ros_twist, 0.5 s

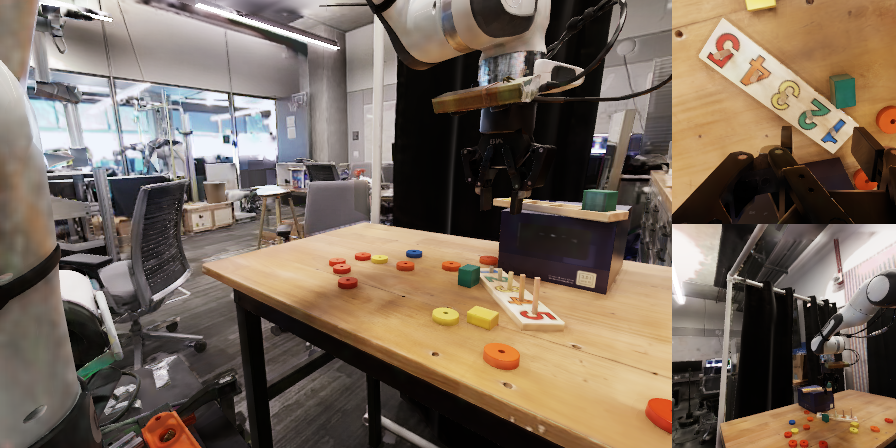R 600 -72 146, -1 1 -100, 14 99 1, 44. Camera 65 -305 231, 63 75 -20, 76 -65 -3

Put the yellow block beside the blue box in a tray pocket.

twist: {linear: {x: -0.101, y: -0.030, z: -0.057}, angular: {x: 0.00, y: 0.01, z: 0.13}}
gripper: {position: 0.044}
